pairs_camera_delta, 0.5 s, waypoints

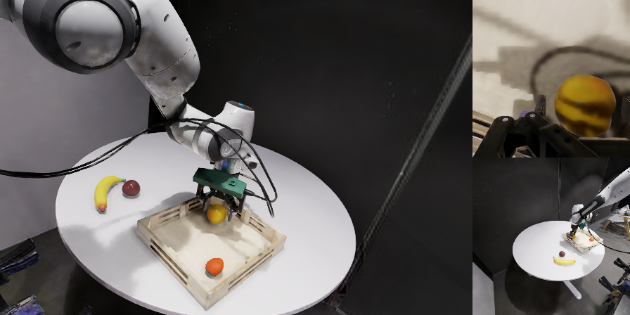R -59 172 877, -20 88 43, -93 -31 20, 76. Camera 578, 20 -88 -44

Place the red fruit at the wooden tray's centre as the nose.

position x=+18 y=-54 z=-80 rotation rx=+2.8 ry=-10.7 rz=-5.6 grip=+1
